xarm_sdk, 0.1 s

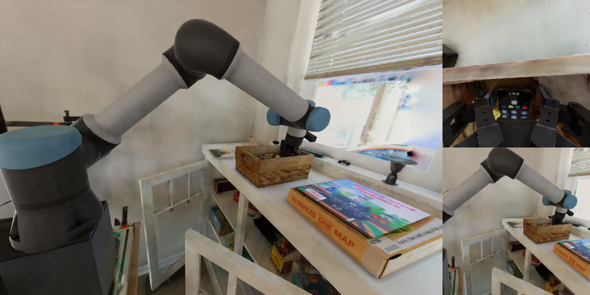R 823 92 54, 13 25 -96, -16 -95 -27, 54. Camera 213 -420 303, 40 87 -27, 91 -40 6
arm.set_servo_cartesian([822.6, 91.6, 53.9, -164.3, -4.7, -11.2])
arm.set_gripper_position(536)

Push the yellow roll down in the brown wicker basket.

arm.set_servo_cartesian([817.0, 97.0, 46.2, -164.4, -4.4, -11.0])
arm.set_gripper_position(535)
